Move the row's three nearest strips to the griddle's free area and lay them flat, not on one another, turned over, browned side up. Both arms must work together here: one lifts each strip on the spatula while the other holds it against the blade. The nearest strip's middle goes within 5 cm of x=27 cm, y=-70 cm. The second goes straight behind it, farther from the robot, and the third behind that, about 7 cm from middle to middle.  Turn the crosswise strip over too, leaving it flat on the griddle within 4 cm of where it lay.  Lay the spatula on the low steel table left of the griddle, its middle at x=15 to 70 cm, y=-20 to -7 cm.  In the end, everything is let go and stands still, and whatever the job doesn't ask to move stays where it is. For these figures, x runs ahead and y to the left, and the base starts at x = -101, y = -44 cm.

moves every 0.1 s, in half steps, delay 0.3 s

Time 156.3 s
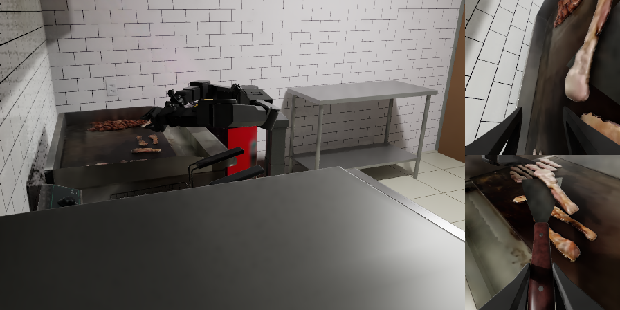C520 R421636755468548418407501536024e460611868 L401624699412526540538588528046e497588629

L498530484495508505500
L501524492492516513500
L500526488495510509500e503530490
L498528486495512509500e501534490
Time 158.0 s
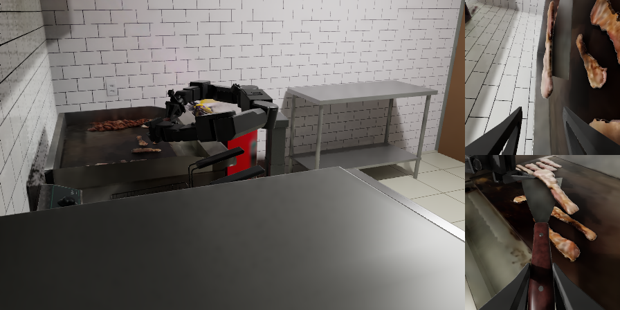C520 R421636755468548418407501537024e460611868 L404631700426509567517598505046e497599626

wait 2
L490504513
L480506525500498502500
L476504543
L479500566
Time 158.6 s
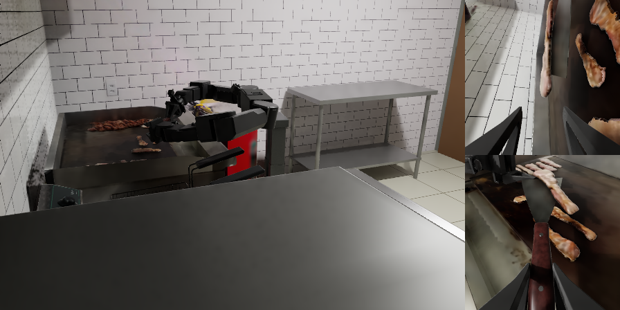C520 R421636755468548418407501537024e460611868 L404632700426509566517598506046e497599626

L489496549500504500460
L494496525502502500460
L497494510502500500470
L499496510502502500490
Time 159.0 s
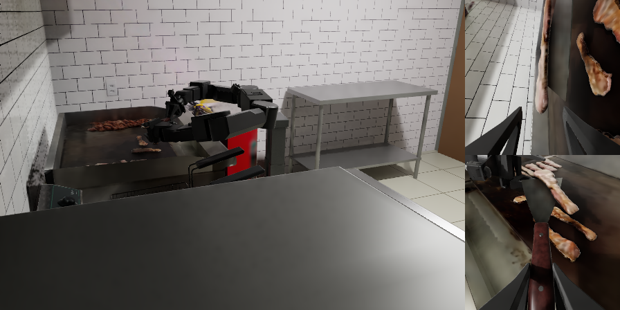C520 R421636755468548418407501536024e460611868 L400633705424509565517598505038e492599629

L498496512502502500494
L499496510500502500494
L499496510500502500494
R499506522 L497492508
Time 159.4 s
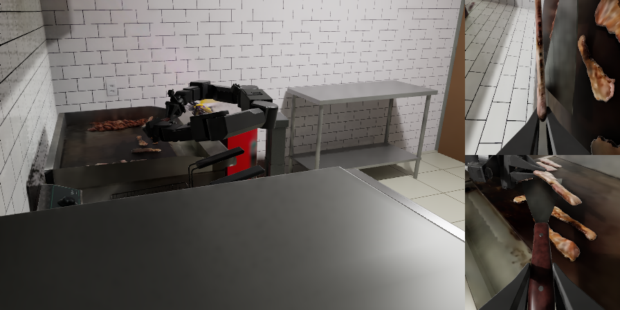C520 R421636755468548418407501537024e461611868 L400633706424509565517598506007e491599630

R498508544 L496490501
R488508569503506496490 L494486499495494495494
R487504577505506495490 L494482501491488491494
R487498577507504497490 L498466512491490495494
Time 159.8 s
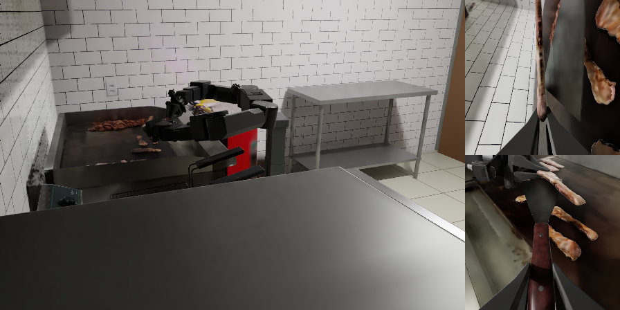C520 R422636755470547417406501535024e461611869 L400633707425509565517598506007e490599630

R487496551504506499490 L506478517492496497494
R487490551504506499490 L513482522493498495494
R496484558 L509484520492492489495
R487476577504506501490 L509474523489492490495
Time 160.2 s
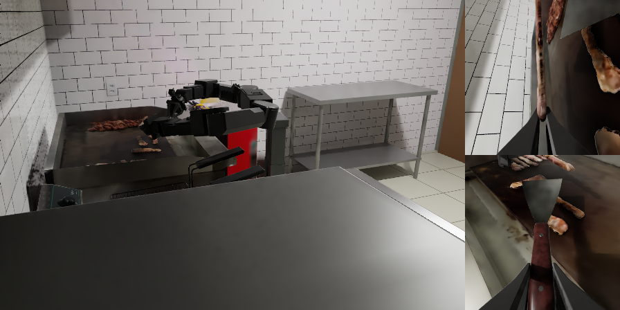C520 R421638771470551420407503537024e472611878 L397631705419517557523597503007e491595631

R481476560504508501490 L511480522492498497495e499486506
R487472551504504503490 L511482522493498495495e499488506
R494472556504502501490 L508486515491492491495
R487466575504506503490 L507480521490492488495
